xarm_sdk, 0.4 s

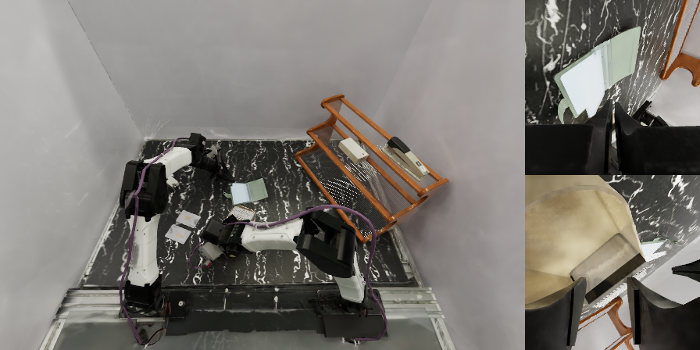R 249 65 53, 55 20 -81, 57 62 54, 46. L 451 93 74, 16 -75 -64, 14 -63 77, 0. Camera -110 -20 812, 62 -2 -79, -1 -100 1
right.set_servo_cartesian([249.0, 64.7, 52.6, 146.3, 12.9, 128.6])
right.set_gripper_position(429)
left.set_servo_cartesian([451.4, 93.5, 73.6, 130.1, 0.5, 12.2])
left.set_gripper_position(0)

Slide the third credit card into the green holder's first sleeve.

right.set_servo_cartesian([251.6, 64.4, 64.5, 145.8, 12.7, 128.6])
right.set_gripper_position(424)
left.set_servo_cartesian([451.4, 93.4, 73.6, 130.0, 0.4, 12.2])
